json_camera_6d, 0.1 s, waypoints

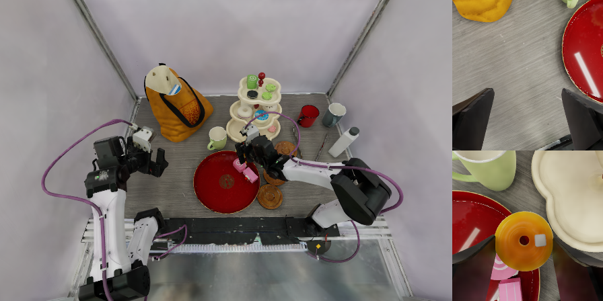R 80 -4 866, -44 -39 81, 86 -46 24, 62. L -260 30 720, 34 -33 88, 91 35 -22, 82. Camera 854, -2 -50 -87
{"right": {"position": [0.080, -0.004, 0.866], "rotation": [-0.274, -0.797, -0.538, 0.856, -0.458, 0.242], "gripper": 0.062}, "left": {"position": [-0.260, 0.030, 0.720], "rotation": [0.238, -0.878, -0.414, 0.911, 0.350, -0.217], "gripper": 0.082}}

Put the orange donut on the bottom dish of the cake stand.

{"right": {"position": [0.140, -0.036, 0.871], "rotation": [-0.144, -0.632, -0.761, 0.823, -0.503, 0.263], "gripper": 0.052}, "left": {"position": [-0.259, 0.030, 0.720], "rotation": [0.242, -0.875, -0.420, 0.908, 0.357, -0.220], "gripper": 0.083}}
